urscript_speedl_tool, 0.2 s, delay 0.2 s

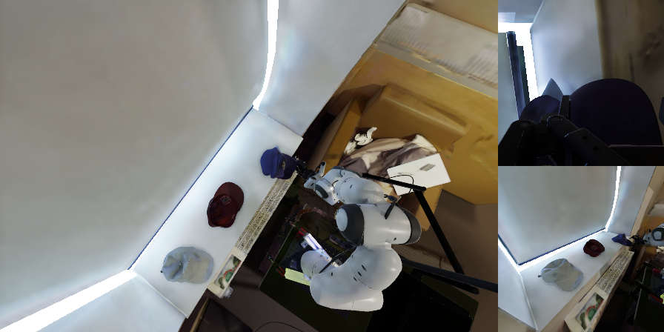R 284 1107 293, -56 38 74, 23 93 -30, 78. Camera 1112, 0 97 23, 100 0 0

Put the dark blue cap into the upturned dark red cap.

speedl(in_tool([-0.008, -0.083, -0.043, 0.40, -0.03, 0.00]), a=5)
rq_move(55)
